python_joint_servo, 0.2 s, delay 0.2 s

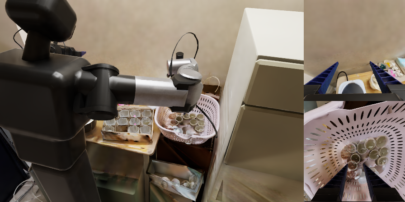R joints -47 -73 43 -83 -77 75 -60, 406 -409 60, 15 -3 -99, -17 -98 0, 51. L joints -22 11 11 -128 18 70 92, 535 212 269, 94 -17 -30, -17 -99 2, 103. Camera -495 -507 840, 76 21 -62, 26 -96 0
right.servo_j([-0.814, -1.268, 0.747, -1.456, -1.341, 1.314, -1.045])
right.gripper.move(0.051)
left.servo_j([-0.390, 0.186, 0.195, -2.227, 0.308, 1.217, 1.609])
left.gripper.move(0.103)

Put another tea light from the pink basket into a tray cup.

right.servo_j([-0.808, -1.253, 0.746, -1.441, -1.329, 1.305, -1.034])
right.gripper.move(0.056)
